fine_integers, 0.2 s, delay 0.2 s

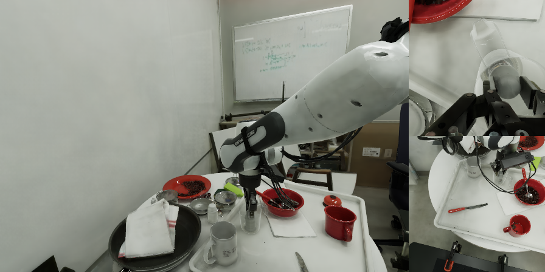R 631 -35 74, 0 0 -100, -55 84 0, 30. Camera 392 564 534, 56 -79 -25, -83 -56 -7
63135,-3470,7381,8944,-30089,-30,2993

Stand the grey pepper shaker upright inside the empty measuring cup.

63312,-3388,7385,8975,-30109,-9,434
